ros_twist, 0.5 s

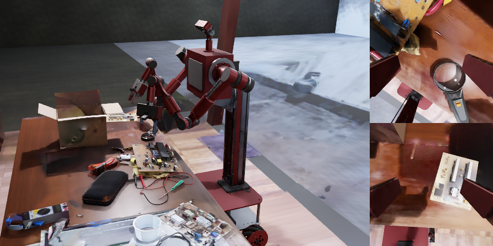R 473 -284 152, 55 0 -84, 1 -100 0, 92. L 474 123 88, 18 18 -97, 57 -82 -5, 91. Base. Head 0 47. Camera 975 2048 851, -33 -88 -34, -93 36 0

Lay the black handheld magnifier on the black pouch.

right_twist: {linear: {x: 0.000, y: 0.000, z: 0.000}, angular: {x: 0.00, y: 0.00, z: 0.00}}
right_gripper: {position: 0.092}
left_twist: {linear: {x: -0.066, y: -0.152, z: -0.029}, angular: {x: 0.15, y: -0.16, z: 0.48}}
left_gripper: {position: 0.091}
cmd_vel: {linear: {x: 0.000, y: 0.000}, angular: {z: 0.000}}
head: {pan: 0.00, tilt: 0.00}
